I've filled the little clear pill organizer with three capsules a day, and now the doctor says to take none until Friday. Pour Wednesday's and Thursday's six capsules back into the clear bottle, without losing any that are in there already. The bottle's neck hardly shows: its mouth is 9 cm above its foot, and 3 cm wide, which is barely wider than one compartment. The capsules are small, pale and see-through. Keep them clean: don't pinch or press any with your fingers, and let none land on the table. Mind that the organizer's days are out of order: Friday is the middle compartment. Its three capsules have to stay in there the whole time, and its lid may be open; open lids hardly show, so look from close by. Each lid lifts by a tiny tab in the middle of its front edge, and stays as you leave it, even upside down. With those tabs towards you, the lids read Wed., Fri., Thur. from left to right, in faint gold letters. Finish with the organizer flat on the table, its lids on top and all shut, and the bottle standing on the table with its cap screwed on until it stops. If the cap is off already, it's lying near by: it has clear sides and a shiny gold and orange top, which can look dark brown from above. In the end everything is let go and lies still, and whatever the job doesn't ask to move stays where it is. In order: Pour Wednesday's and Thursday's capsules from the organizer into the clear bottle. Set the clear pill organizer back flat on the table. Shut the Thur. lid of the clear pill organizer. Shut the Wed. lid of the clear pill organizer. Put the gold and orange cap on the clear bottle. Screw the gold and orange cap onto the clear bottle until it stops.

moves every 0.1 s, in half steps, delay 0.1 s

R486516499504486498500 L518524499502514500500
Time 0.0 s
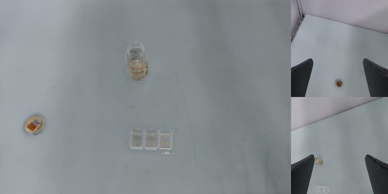C560 R573520311490528595593538499086 L422513293485523596596480520085

R472532500506472497500 L538548499504530502500
R472534500506470495500 L540548499506530502500
R464524499515462493495 L550534496514538503500
R458514501523456492495 L556518499522544504500
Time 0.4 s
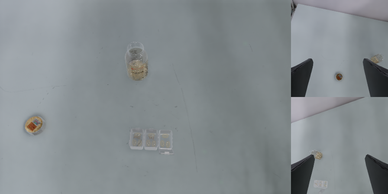C560 R571527311482532593592538504085 L426525293494529596597480512085

R462510501523460492500 L548514502520538504500
R458514501523456490500 L554524502518542503500
R454512502525454490500 L562524505520548504500
R462510503523460492500 L552518502520542504500
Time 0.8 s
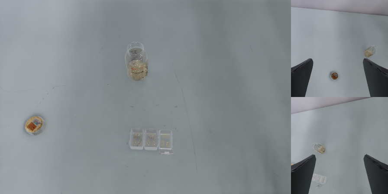C560 R566533310467528590590537522081 L432532292511524596598479494085

R460516501521458492494 L556526503520544504500
R458514499525454490494 L560522501522548504500
R462512499523460492500 L554516500522542504500
R460522499521456492500 L556524499520544504495
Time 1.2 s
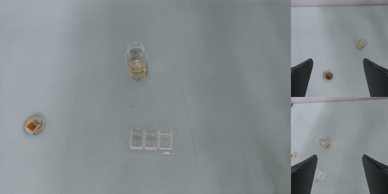C560 R561538310451524584585534540076 L439542292529523593595479476085

R458524499523454490500 L560522497524546504495
R464520499521460492500 L550516496522540504500
R462526497521456492495 L555524494522544504500
R458526497523454492495 L559524495524546504500
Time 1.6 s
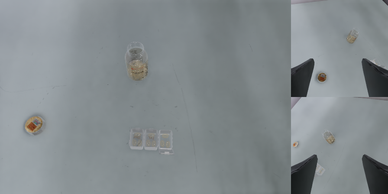C560 R556544310437522575577530556075 L446550292545520587589479459081

R464522495521460492500 L550522496522540504500
R460528493521456492500 L555528494520544504500
R458528493523454492500 L559528495522548504500
R463526491521458494500 L553526494520542504500
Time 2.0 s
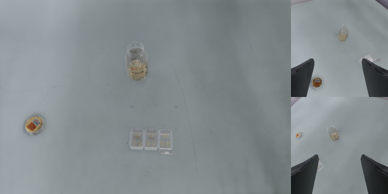C560 R551549311425520563566524571071 L453558291561515578579482441081

R457534488519454493494 L559536493520546504500
R455534486521452494494 L561534491522548504500
R459526487520456496500 L553522490524542504500
R457536486518454495500 L555528490524546502500
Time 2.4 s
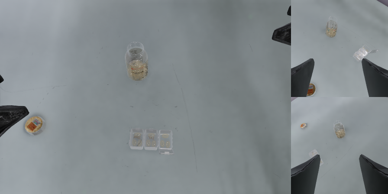C560 R547555311416520551554520582066 L459567291573515566568482429081

R455538484520452496500 L557532491526548502500
R459530485518458495500 L551522490524542502500
R459532485518454495495 L555530488524544502495
R459530483520452498495 L555532486526546500495
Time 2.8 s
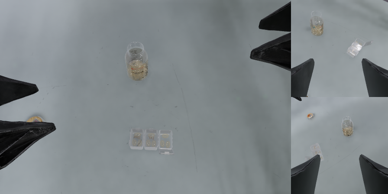C560 R541563310408520534537515592065 L466577291585515551553483417080

R463520485518456499500 L549520488526542500500
R459524483516454499500 L551536486522544500500
R459522481518452499500 L553534486526548498500
R463514481516458501500 L547526488524542498500
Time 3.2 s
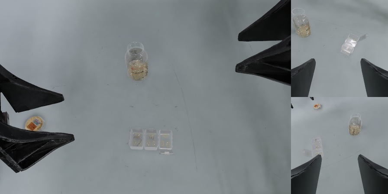C560 R537568310404522520522509597062 L472584290592513537538486409077

R462522477514456501494 L549532488522544498500
R466522471510458503494 L546516496528542498500
R464516475512458503500 L548514500528542496500
R472508474507468507500 L534506501524532496500
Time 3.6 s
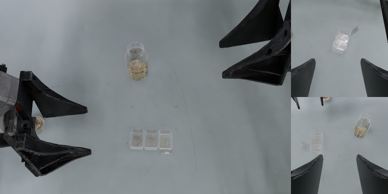C560 R532574311403525503504503600056 L479593288597512520521489403077

R482496470503480508500 L528504498520528496500
R488482473501488510500 L526500498520526496500
R490474481501492510500 L528502498516526497500
R489474485499494510500 L526506496514524497500
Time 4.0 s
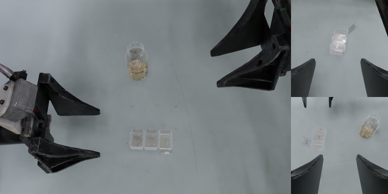C560 R531578309404527495495501600056 L483597288599511509510495401077

R489472487499494512500 L522506496510522497500
R489474489499494510500 L520508496506520497500
R493480493499496508500 L518508495506520498500
R494488496 L519506493504518498500
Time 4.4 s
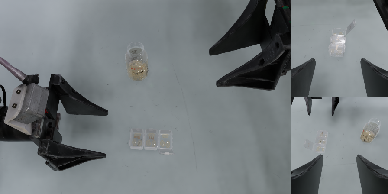C560 R529575308403524493493500600056 L485599289599511504504498400077

R498498498 L517504493504518498500
L515502491502514498500
L511500491500512498500
L509496493500510496500
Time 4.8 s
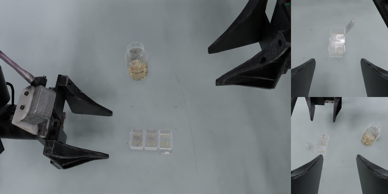C560 R529574308403522492492500600056 L486601289599511500500500400077

L509494493500510496500
L509494493500510496500
L508492495500510496500
R502504498 L506492497500508496500
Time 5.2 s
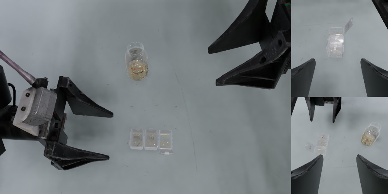C560 R529574308403522492492500600056 L487601288599511498498500400077

R502504498 L504496498
R502504498 L502500496
R502504498
hold
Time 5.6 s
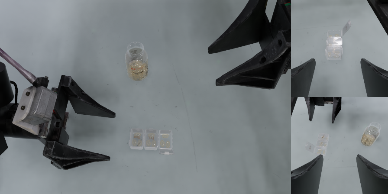C560 R529574308403522492492500600056 L487600288599509496496500400077

hold
hold
hold
hold
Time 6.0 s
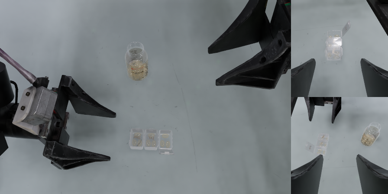C560 R529574308403522492492500600056 L487600288599509495495501400076

hold
L518520505499498508494
L537538509501498514494
L553554514501498518494
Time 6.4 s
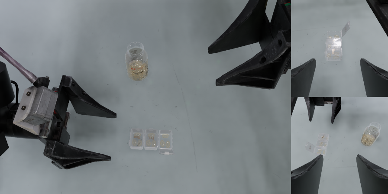C560 R529574308403522492492500600056 L488600287599510494494500400073

L557564521500494522500
L544554522500492520500
L532540523503490516500
L524526520505490512500
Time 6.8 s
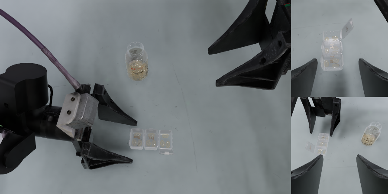C560 R529574307403522492492500600056 L498608287598517491492498400070

L523522516505490512500
L515516513503492510490
L507510515503492506490
L499508516504494504493
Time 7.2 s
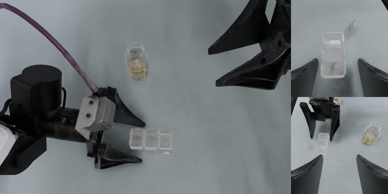C560 R529574307403522492492500600056 L501610288597521493493499400064

L497508514502494504500
L497506514502494504500
L497506514502494504500
L497504510502494504491
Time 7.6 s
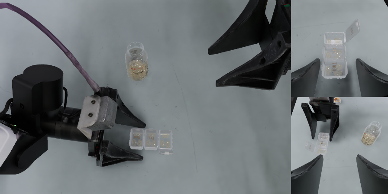C560 R529574307403522492492500600056 L501610288597522494494499400060

L497504508502496502491
L498502504502498502493
hold
hold
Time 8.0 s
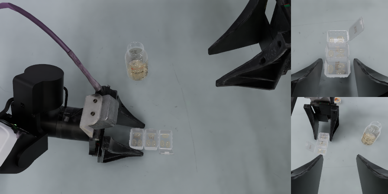C560 R529574307403522492492500600056 L501611289597524496496499400052

hold
L500496502502500498460
L500496502502500498460
L500496500502500498460
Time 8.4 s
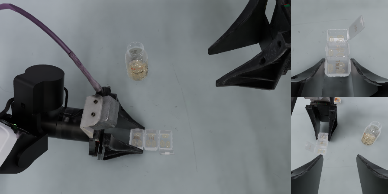C560 R529574307403522492492500600056 L501612289597524496496499400039

L502496500502502498463
L502496500502502498463
L500496500502500498463
L497466508
L497438514
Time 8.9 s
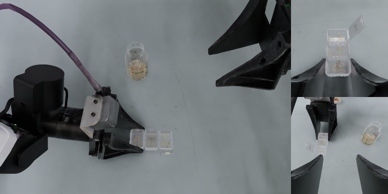C560 R529574307403522492492500600056 L501611289597524496496500400038

L495426514
L492410527502498498490
L485416531498496500490
L484438525492496501490
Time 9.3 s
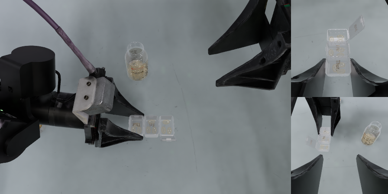C560 R529574307403522492492500600056 L501599295597523499498504400038

L482440527490496501490
L482436529490496501490
L484438525492496501490
L482428529494496500490
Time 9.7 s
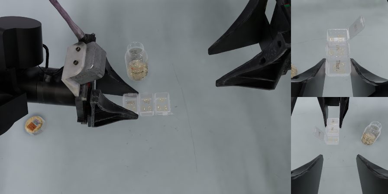C560 R529574307403522492492500600056 L499592301597523503503502400038

L482426529494496500490
L482434527494496500490
L487454513
L493474493494502500490
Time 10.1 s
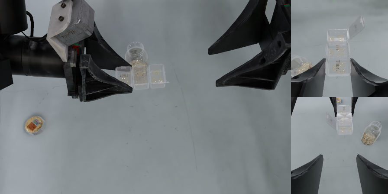C560 R529574307403522492492500600056 L496583308597523508507503400038

L497486484494504500490
L499486486
L501484488
L501482490
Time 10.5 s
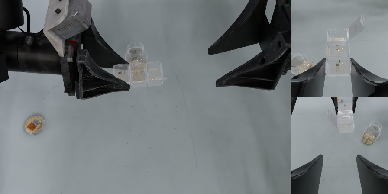C560 R529574307403522492492500600056 L495582308597525507508500400038

L501482492
L500484494
R486496473500500502474 L502490496
R474492446500500502474 L502496498
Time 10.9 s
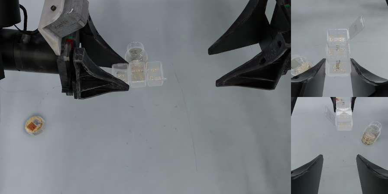C560 R529575307403522492492501600052 L495580307597524506506500400038

R462486431502500504460
R451474438506500504476
R445478465506504504477
R441486483504506502493
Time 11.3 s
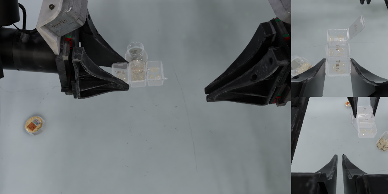C560 R524574293403521490490502600004 L495580307597523506506500400038

R439490505502508502500
R442490519504508502500
R448488526504508502500
R464490525506508502500
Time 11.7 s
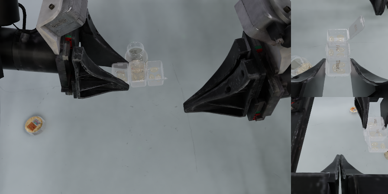C560 R516573289403520490490502599000 L495580307597523506506500400038

R470496524504508500500
R474502520502506500500
R472506518
R473506516
